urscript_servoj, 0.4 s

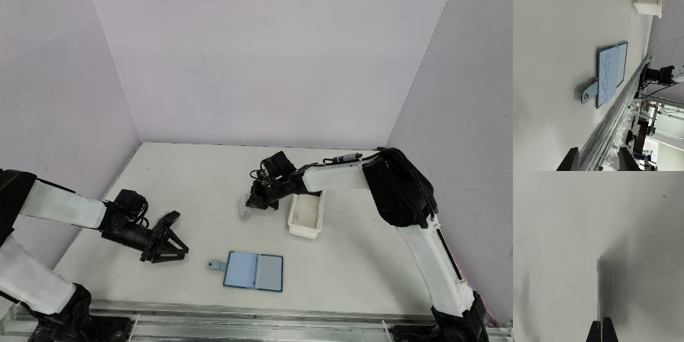R joints 44 134 96 -12 -19 49, 384 45 42, 22 66 -72, 11 -75 -65, 0. L joints -11 86 26 -16 61 -17, 181 215 65, -6 -88 -47, -3 -47 88, 30. Camera -183 19 664, 76 0 -65, 2 -100 2
servoj([0.7681, 2.3427, 1.6738, -0.2033, -0.3276, 0.8572]) # right
rq_move(254) # right
servoj([-0.1854, 1.5023, 0.4559, -0.2754, 1.0694, -0.2934]) # left
rq_move(173) # left

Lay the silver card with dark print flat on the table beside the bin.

servoj([0.7779, 2.3588, 1.6658, -0.1610, -0.3240, 0.8610]) # right
rq_move(255) # right
